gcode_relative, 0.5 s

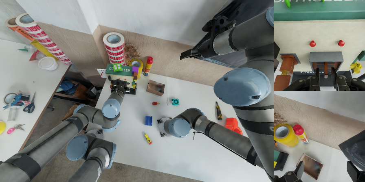R 374 -363 425, 49 0 -87, 1 -100 1, 87. L 355 33 175, 69 -17 -71, -23 -97 0, 28. Camera 69 6 762, 37 -13 -92, -15 -99 7

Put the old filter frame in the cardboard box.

T2 G91 G1 X-6.9 Y0.9 Z-0.5 A0.1 B0.0 C0.1 S0.2
